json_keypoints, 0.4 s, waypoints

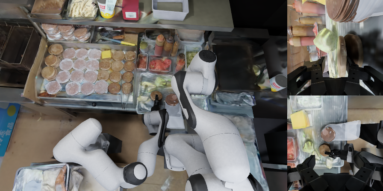R 326 -272 458, 0 1 -100, -100 0 0, 85. L 383 -139 66, 94 -6 -35, -35 2 -94, 42. Camera -40 -33 1313, 33 0 -94, 5 -100 2
{"right": {"points": [326.2, -273.6, 578.4, 378.7, -272.4, 458.4, 273.7, -272.3, 458.3]}, "left": {"points": [270.4, -132.7, 107.6, 372.0, -138.7, 36.8, 393.6, -140.1, 95.3]}}

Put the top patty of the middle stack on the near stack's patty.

{"left": {"points": [254.1, -124.2, 120.8, 344.7, -133.7, 36.9, 373.7, -136.9, 91.1]}}
